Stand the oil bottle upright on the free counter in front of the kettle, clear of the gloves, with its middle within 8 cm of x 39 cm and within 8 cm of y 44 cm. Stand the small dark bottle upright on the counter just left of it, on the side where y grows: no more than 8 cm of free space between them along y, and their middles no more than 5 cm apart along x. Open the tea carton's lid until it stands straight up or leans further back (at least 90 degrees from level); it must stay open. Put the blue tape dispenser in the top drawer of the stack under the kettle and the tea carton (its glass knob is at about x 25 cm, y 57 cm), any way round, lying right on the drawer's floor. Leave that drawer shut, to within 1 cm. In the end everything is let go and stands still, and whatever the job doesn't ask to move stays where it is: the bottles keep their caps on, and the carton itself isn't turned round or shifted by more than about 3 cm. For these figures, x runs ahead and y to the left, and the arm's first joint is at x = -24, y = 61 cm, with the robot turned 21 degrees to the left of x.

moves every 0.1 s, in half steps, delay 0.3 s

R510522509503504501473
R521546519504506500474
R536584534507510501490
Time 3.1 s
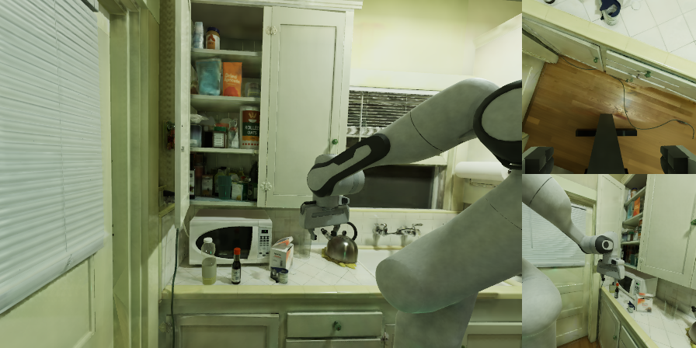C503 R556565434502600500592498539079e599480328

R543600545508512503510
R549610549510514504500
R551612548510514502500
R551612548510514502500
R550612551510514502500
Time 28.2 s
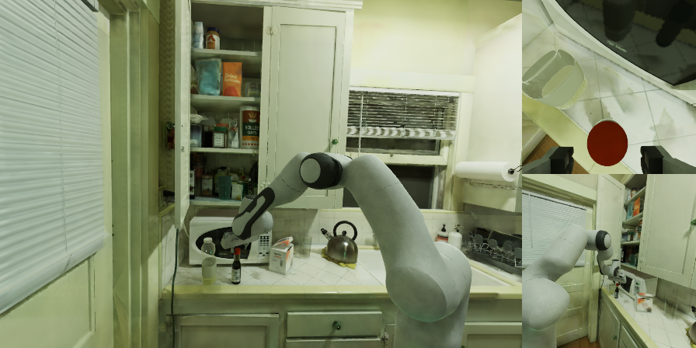C503 R474607499479594526578500563049e549504408

R493514509
R494514507
R494510507
R497506503500500500494
R497502503500500500494
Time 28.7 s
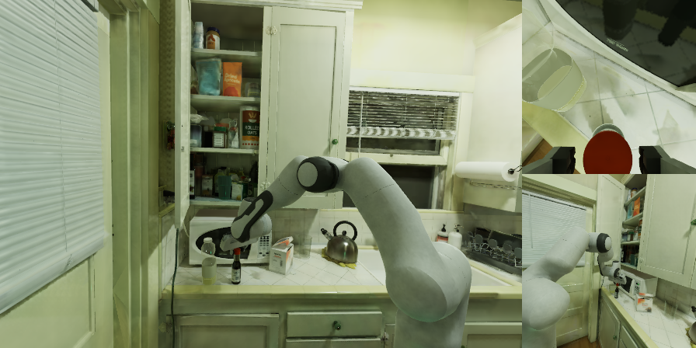C503 R473610500479594526578500563047e548506409

R499500503500500500488
R499500503500500500488
R498502501500500500494
R498502501500500500488
R498502501500500500494
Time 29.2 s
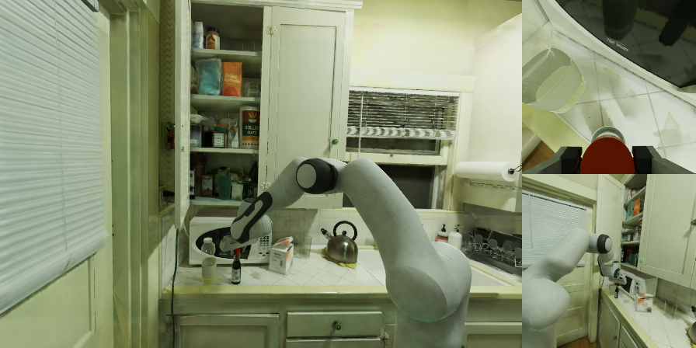C503 R473611501479594526578500563033e548508410

R498502501500500500494
R500496500500500500494
R500490500500500500504
R500484500
R500478500
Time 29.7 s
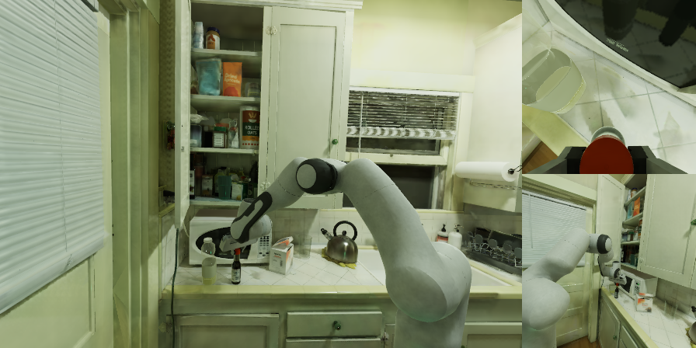C503 R473611501479594526578500563030e548508410

R500476500
R500482500
R500490500
R502494499
R502494499
R500494500
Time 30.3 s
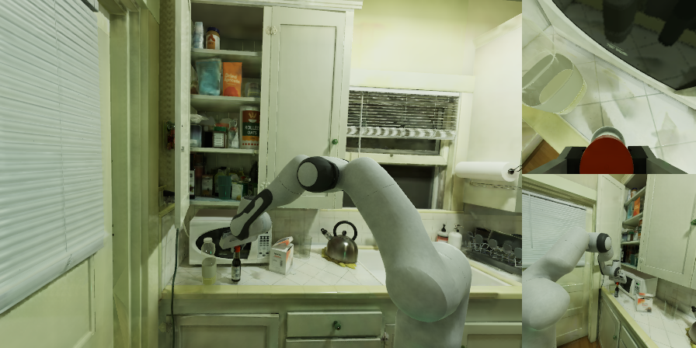C503 R472608501479594526578500563030e548506409

R500494500
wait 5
R529500503500506500500
R558498504500510500500
R603496506502516499500
R620494505500520500500
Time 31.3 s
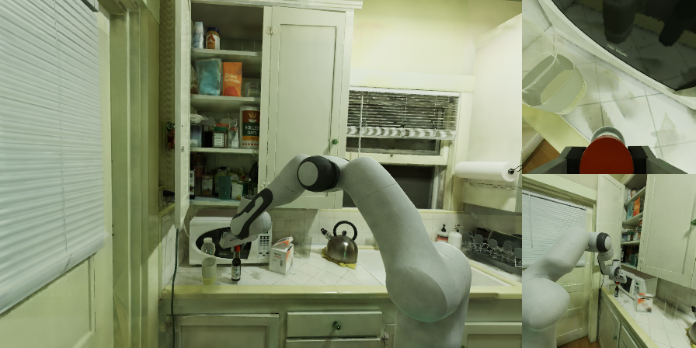C503 R473607501479594526578500562030e549505409

R631494505500524500500
R626494505501524502500
R623494504503522501500
R625496503500522500500
R625496508500522500500
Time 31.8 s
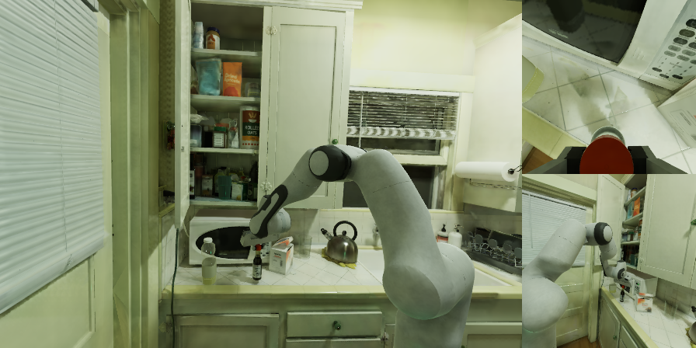C503 R502606503484594530588500547030e558497406

R626494509500522500500
R623496517502522499500
R622498522500522500500
R619498534501522502500
R619500540500522500500
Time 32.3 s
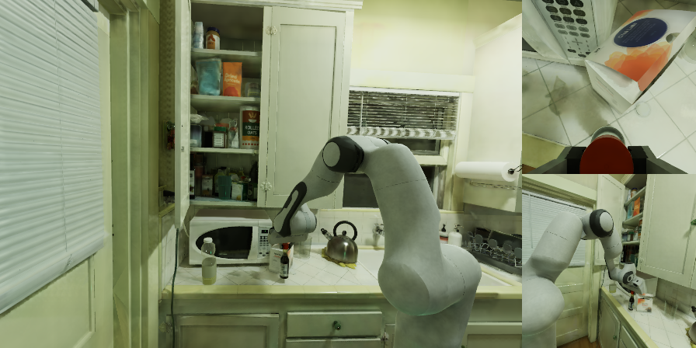C503 R536605506491594532596500527030e569491403

R615500546500522500500
R613502550500522500500
R613502550500520500500
R616500548500520500500
R586508537500516500500
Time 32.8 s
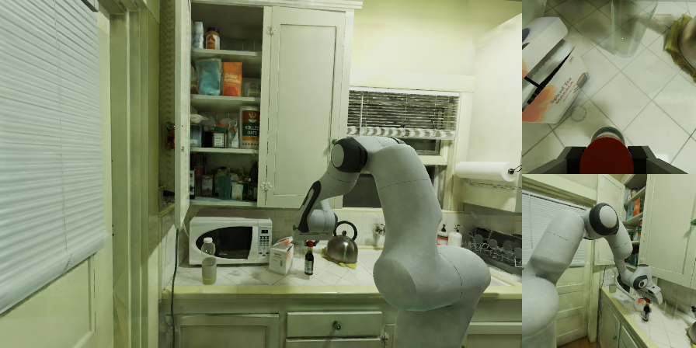C503 R569604515498594534600500505030e577491406

R560514529500512500500
R522528515
R506532508
R499524503
R499516503
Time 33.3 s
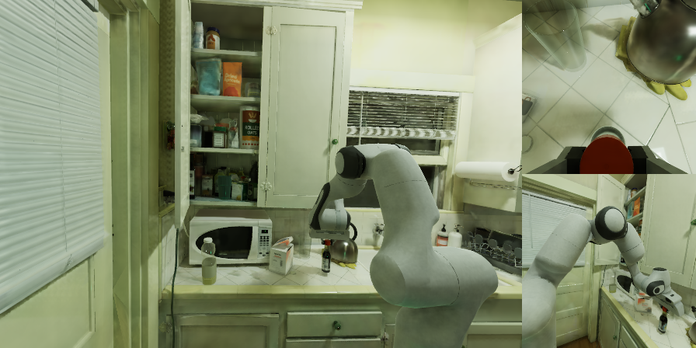C503 R592606524504594534599500490030e583495413

R502504504500500500524
R499502503500500500524
R499502503500500500517
R500506500
R500506500
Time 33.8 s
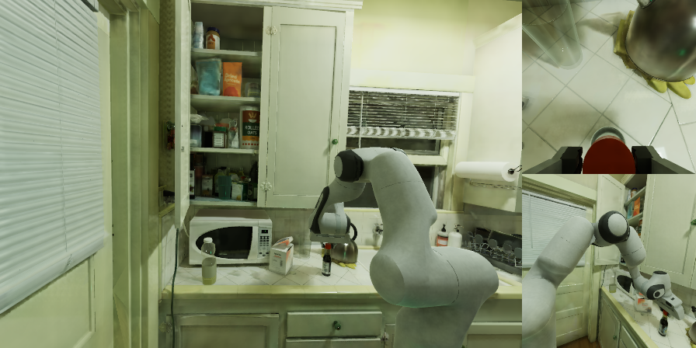C503 R592610525504594534599500489045e583498415

R500506500
hold
hold
hold
hold
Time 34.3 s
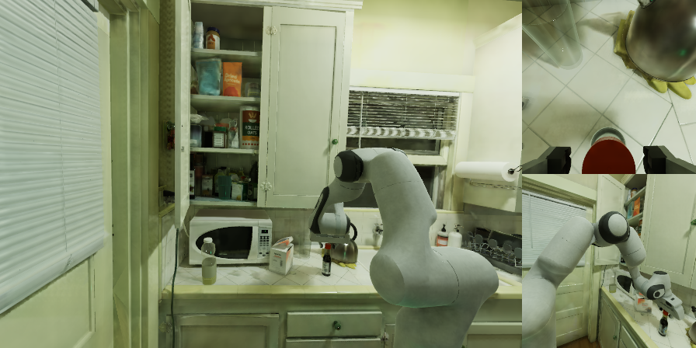C503 R592611525504594534599500489053e583497415

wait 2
R498474490
R498448481
R484432468501498497500
R470440465501496493500
R430472464504492485500
R404490465508490477500
R382500463512488473494
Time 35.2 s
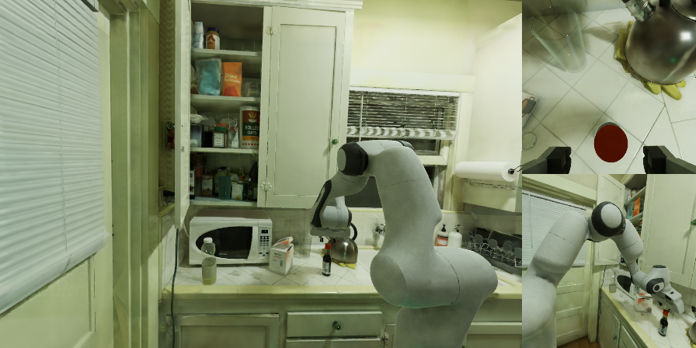C503 R591600521504594535600499491053e581492409

R380502464512488473494
R385502469513488470488
R383504471513488470488
R381510475513488470488
R382512483513488470488
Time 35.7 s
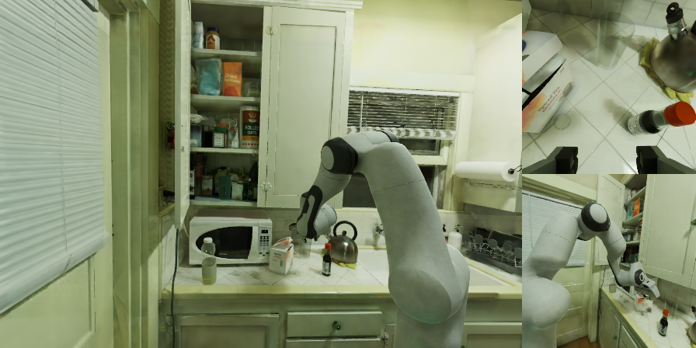C503 R563598512519588543598478502042e564490399

R384522499515486468488
R384532508515486468489
R395548534513486470495
R405556552514486472493
R419562565513488475500
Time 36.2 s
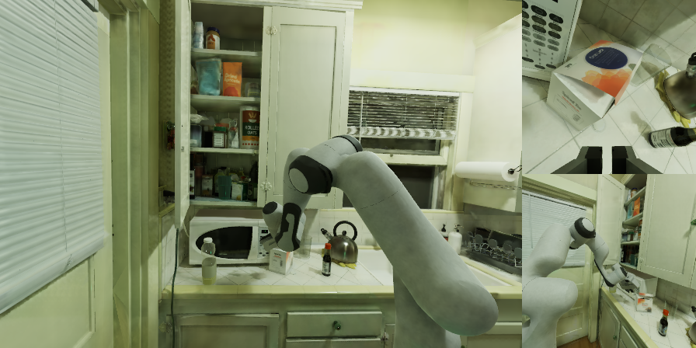C503 R530603508535575557587451511009e538501390

R424562567511488476500
R444544552507492482500
R460528539504494490500
R484506518
R493498505
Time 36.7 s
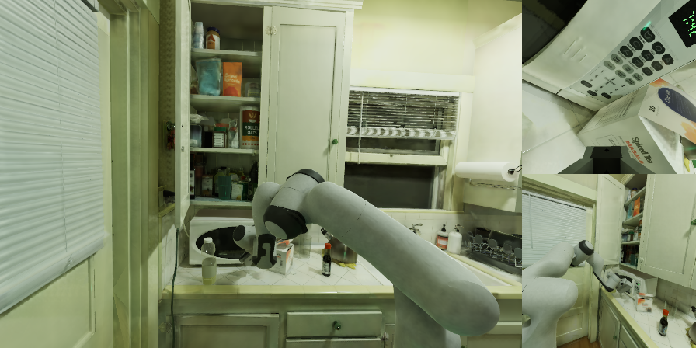C503 R507619520543558569570431515000e521526394

R501496497
R499496498
hold
hold
hold
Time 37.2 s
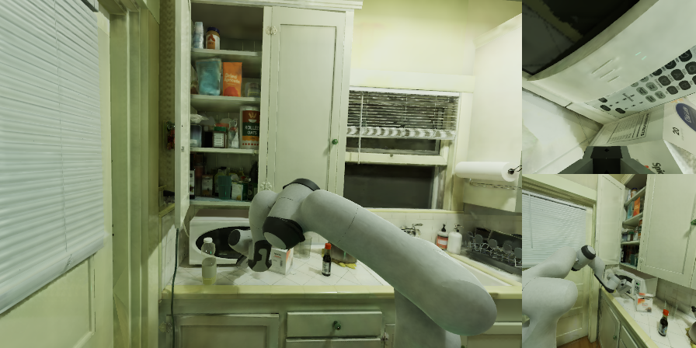C503 R504622524544556570568428515000e520533397

hold
R511512515
R522524532
R529532542
R526530541
R519516520
R517506504
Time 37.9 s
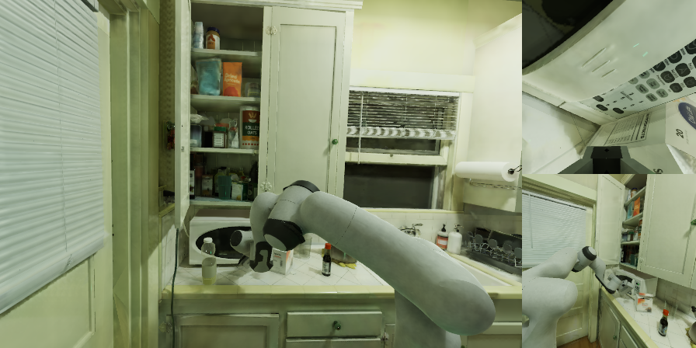C503 R507624527544556570568428515000e521535399

R517500495
R521498493
R522500495
R522502495
R512500497
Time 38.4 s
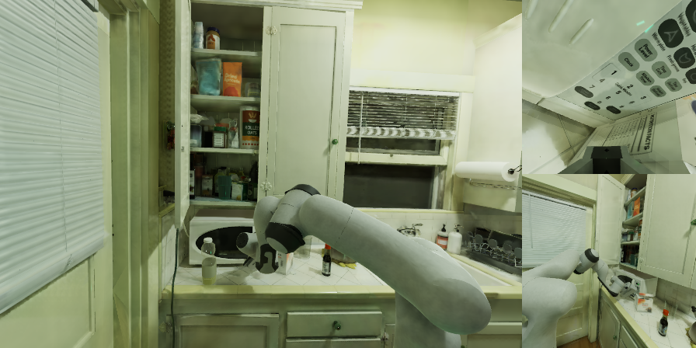C503 R513627530544556570568428515000e523538403

R504500498
hold
hold
hold
R490486487502500510500
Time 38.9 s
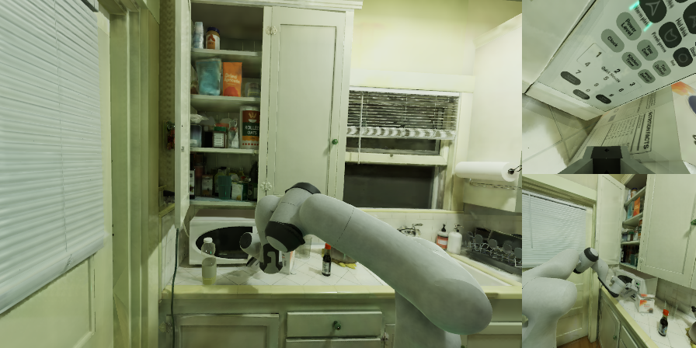C503 R516627529544556570568428515000e522536402

R479472476502502519500
R491468469500500526500
R508476473499500529500
R536486472498500542500
R549480468499502553500
R558472462499500559500
R561474459501500563500
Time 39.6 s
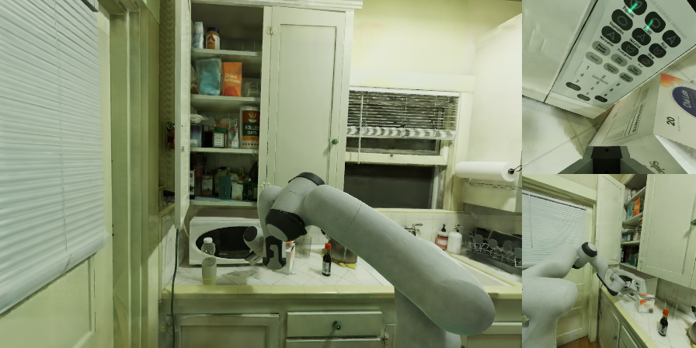C503 R515622524531564570582445513000e524527399

R551482472500500552500
R544484486499500539500
R532484515499500522500
R530488531500498511500
R525488544
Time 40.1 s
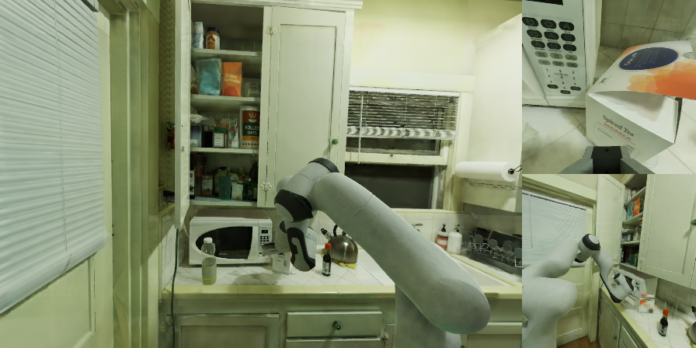C503 R529616516498571570599492512000e532516402

R516486548
R502474545
R492460543
R471456534
R458458529
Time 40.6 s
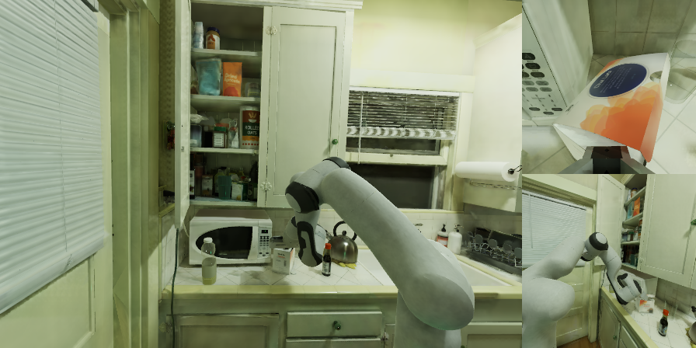C503 R536612524492571570599500512000e542513410

R447472525
R447482523
R457494521
R463498520
R482500514
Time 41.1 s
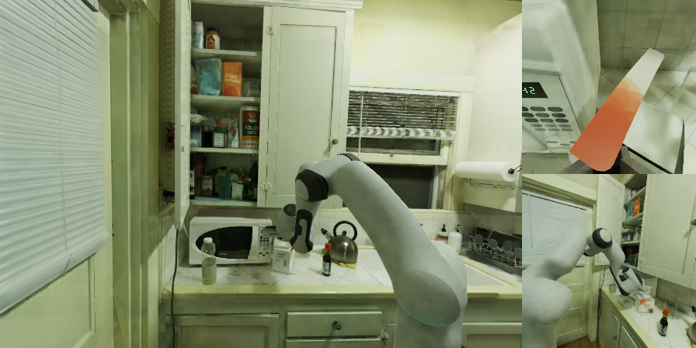C503 R526602532492571570599499512000e550508412

R494500507
hold
hold
hold
R501480482
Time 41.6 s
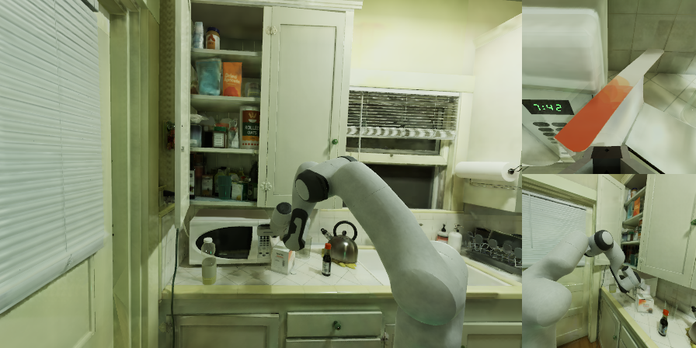C503 R520601534492571570599499512000e550509413

R505460461
R499440435
R491438428497498499500
R452460438492492497540e523450457
R428478453490486496540
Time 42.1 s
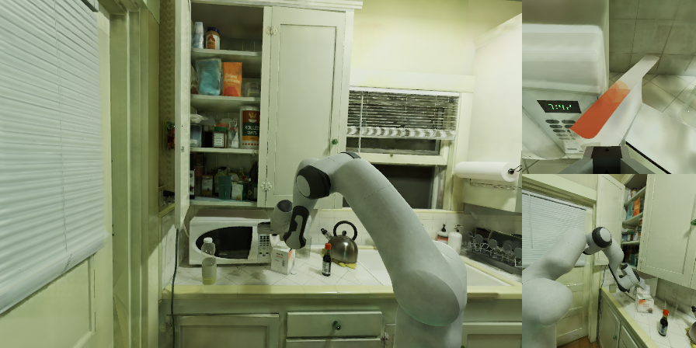C503 R520596530491570570599500513000e551505410

R394494465487482495540
R382502468487480495533
R372504470485480496521
R375504471487480495507
R375508473487480495500
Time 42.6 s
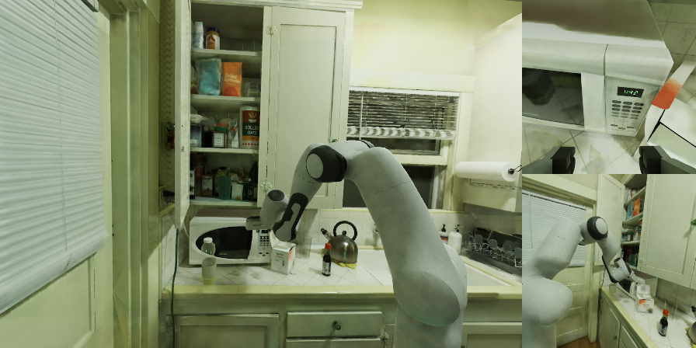C503 R501588516485576563597498525054e555496402

R375508473487480495500
R373510472487482495500
R375510473487482495500
R378514474490484496500
R383512476490484496500
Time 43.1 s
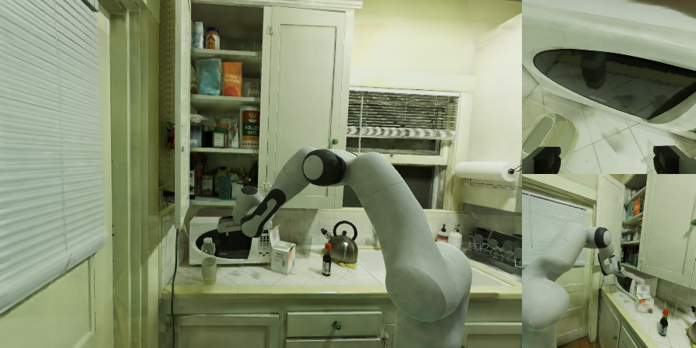C503 R467589507477583550590498544068e551502407

R414508482491488495500
R441504488494492496500
R478502499
R494504501
hold
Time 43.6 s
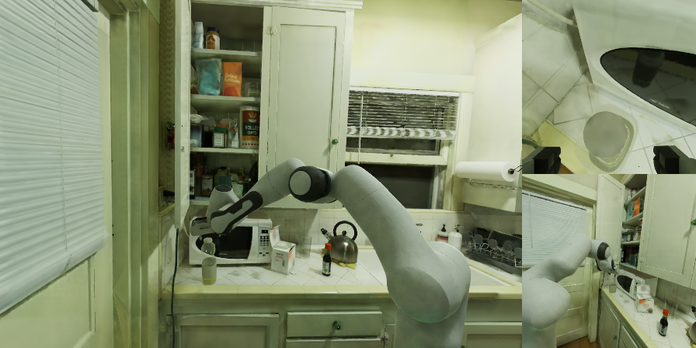C503 R439592500474588539583500556068e541515411

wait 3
R503504501
R506510504497500497500
R507514506
R505512507497500497500
R501510506497500499494
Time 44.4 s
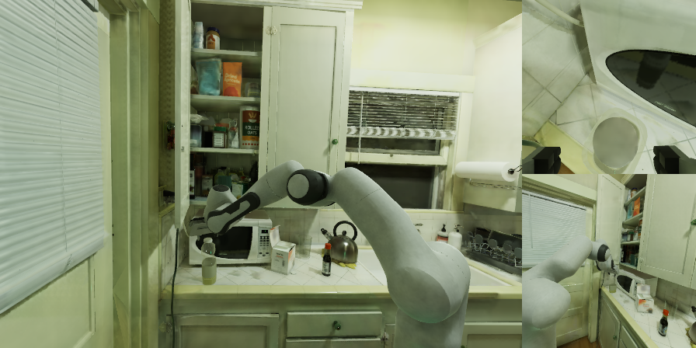C503 R437593500474589538582500557068e540518411

R497510508498500501494
R495512509500500500493
R495514509
R492512508
R493510509
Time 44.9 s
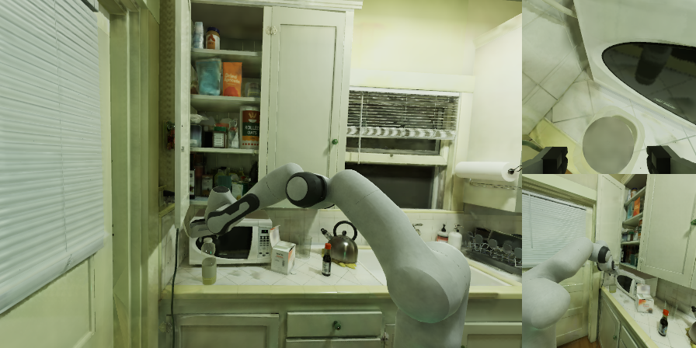C503 R438596501475590536582500557059e539520412

R495512509
R495512509
R496508506
R497502503500500500494
R500500500500500500494
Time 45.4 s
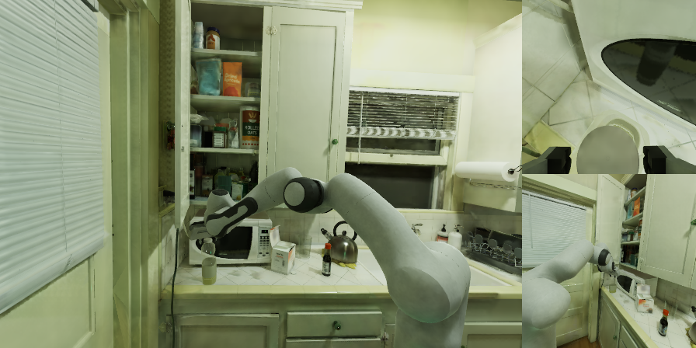C503 R437599503475590536582500557053e538524414

R500500500500500500488
R502502499500500500488
R500502500500500500494
R500502500500500500488
R500502500500500500494
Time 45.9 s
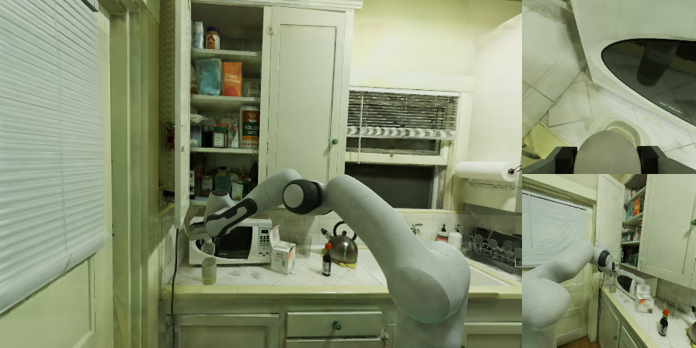C503 R436599504475590536582500557042e537525414

R500502500500500500494
R500496500500500500494
R500490500500500500504
R500484500
R500478500
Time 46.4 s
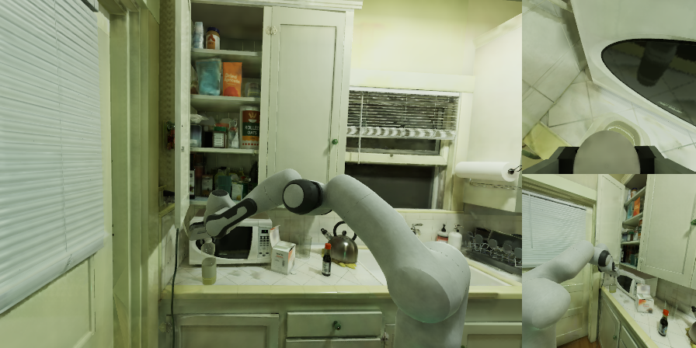C503 R436599504475590536582500557040e537525414

R500478500
R500484500
R500492500
R500494500
R500494500
R500492500
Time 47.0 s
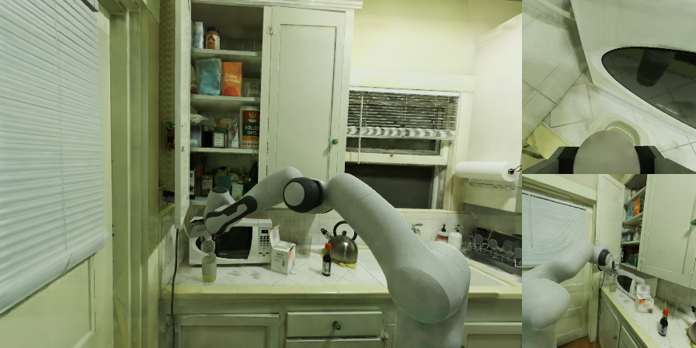C503 R436596504475590536582500557040e538524413

R501494502
R501496502
hold
hold
hold
hold
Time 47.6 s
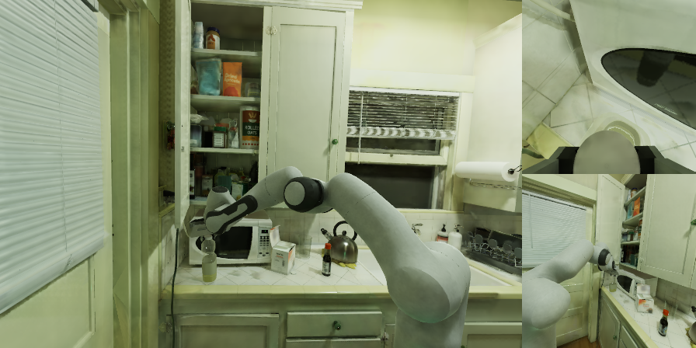C503 R436596504475590536582500557040e539522413

hold
R527500497500504500500
R555498496500506500500
R596496492500510500500
R617496489501514502500
R626498485503514501500
R624498484503512501500
R622496485500514500500
R623494487500514500500
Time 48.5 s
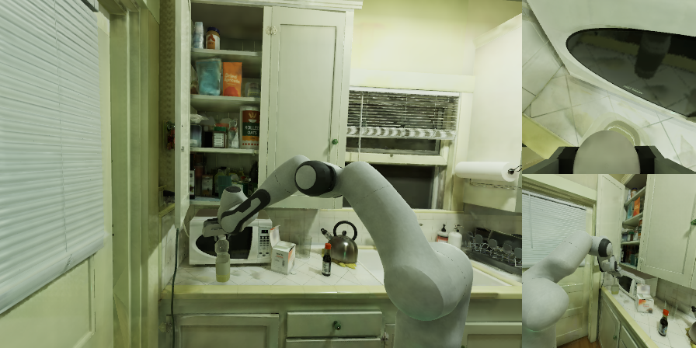C503 R456595503479590538587500549040e547509411

R623496489500514500500
R623498487501514502500
R623498487503514501500
R623494487503512501500
R622494485500512500500
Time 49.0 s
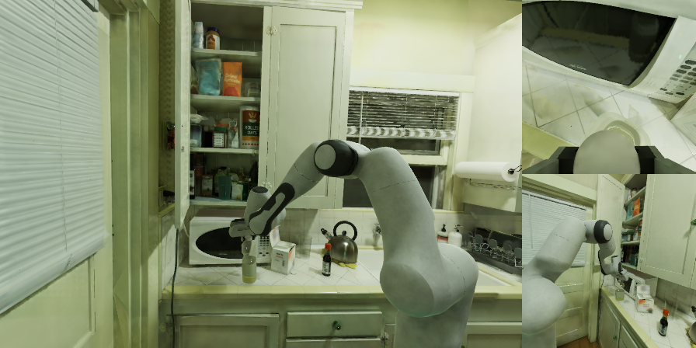C503 R489594501484590540593500538040e561494404

R623496487500512500500
R622496489501514502500
R620498490501514502500
R621498494500512500500
R622498496500512500500
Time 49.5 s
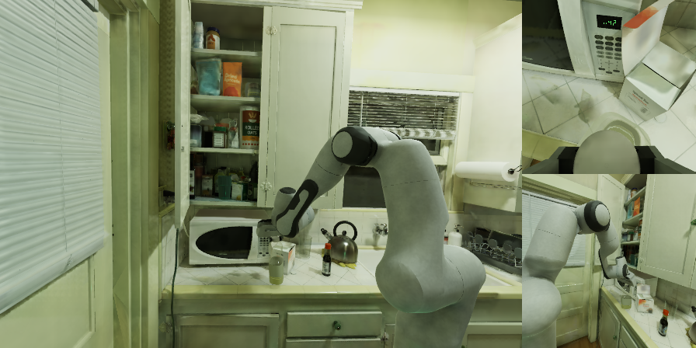C503 R522593499489590542597499525040e572485396

R621498498501514502500
R620498497501514502500
R618498497503512501500
R619498499502512499500
R619500499500514500500
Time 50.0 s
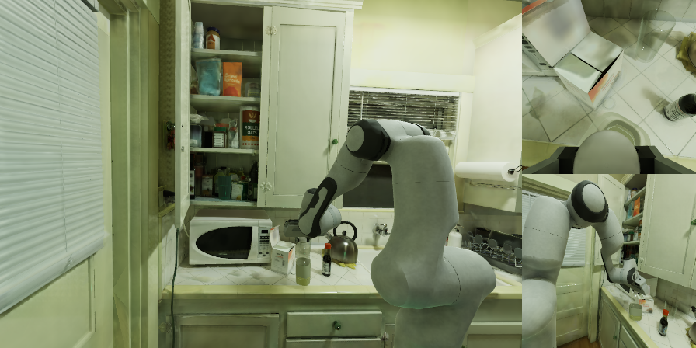C503 R555593498495590543599500512040e582481391

R618500502500514500500
R617498504501512502500
R618498506501512502500
R612500528501514502500
R604502551500514500500
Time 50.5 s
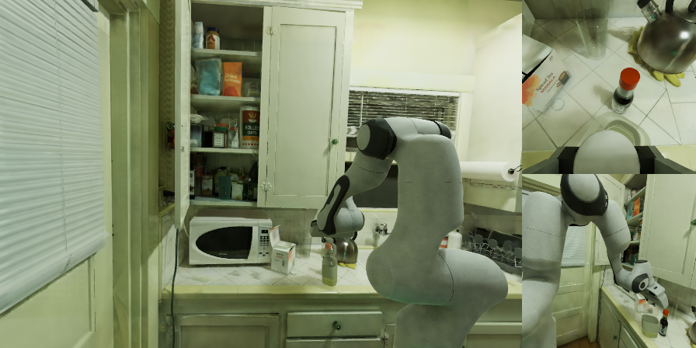C503 R587593499501590544600499499040e589480390

R586502579500512500500
R576502587500512500500
R543508575500510500500
R521516559500508500500
R503524527
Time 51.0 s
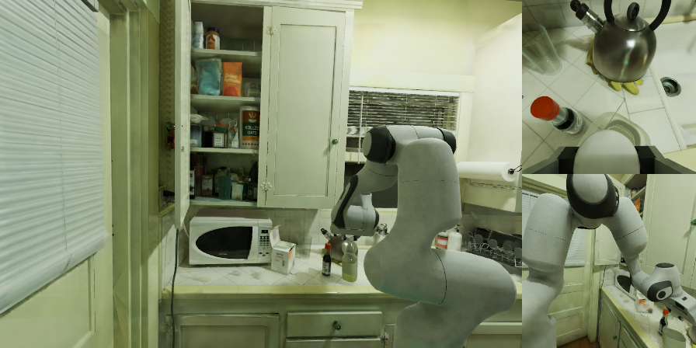C503 R615593510506590544599500487040e597484397

R501528508
R503522497
R500514500
R501504502500500500524
R503500501499500498524
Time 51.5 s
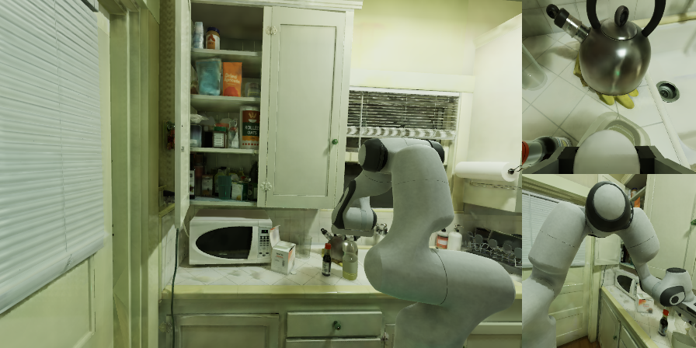C503 R620598520507590543598500483040e599491406

R502500499499500498517
hold
hold
hold
hold
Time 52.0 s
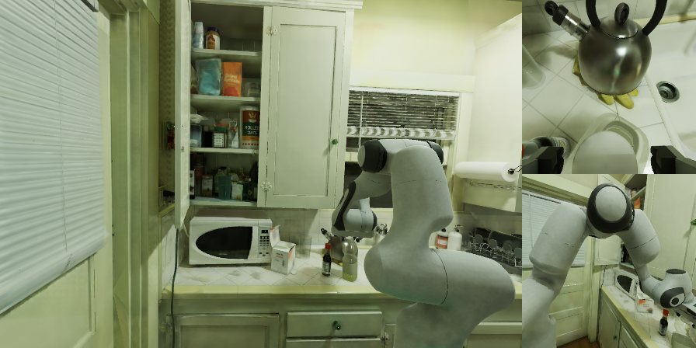C503 R620599520508590543599500483064e599491407

hold
hold
R497478488
R495454478
R492422462
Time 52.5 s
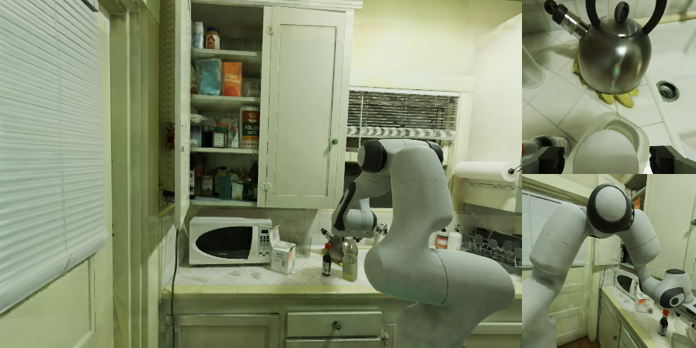C503 R620599520508590543599500483063e599491406

R491410454
R494428459
R495452472
R498486490
hold
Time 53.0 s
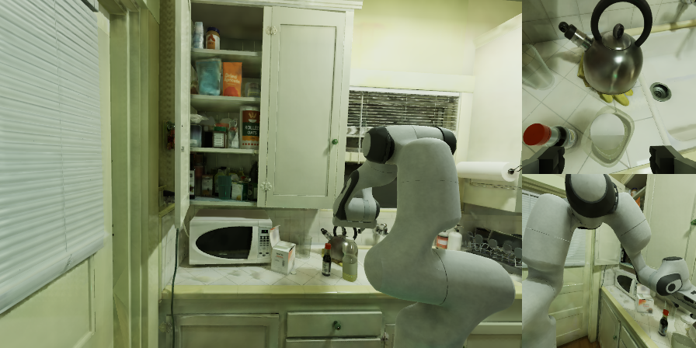C503 R618583513509590544598499482063e596483395

hold
hold
hold
hold
hold
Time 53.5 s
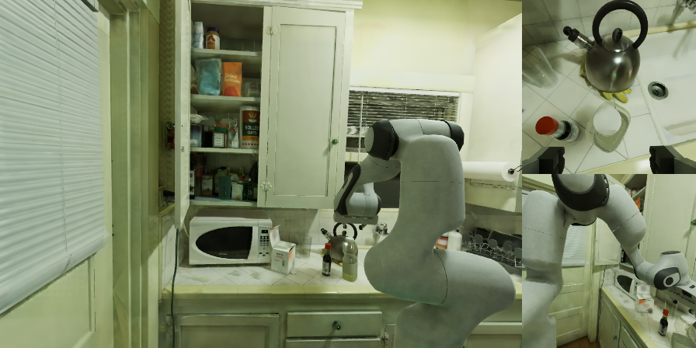C503 R618579510508590543598499482063e595480390

hold
hold
hold
hold
hold
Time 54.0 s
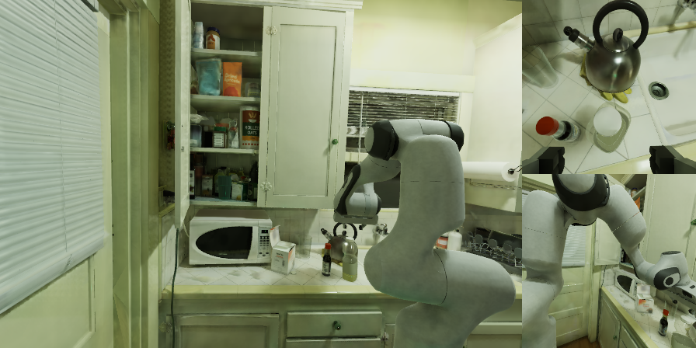C503 R618579510508590543598499483063e595480390

hold
hold
hold
hold
hold
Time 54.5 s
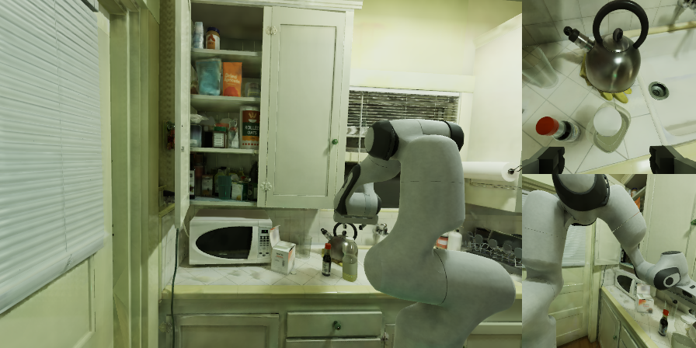C503 R618579510508590543598499483063e595480390

done
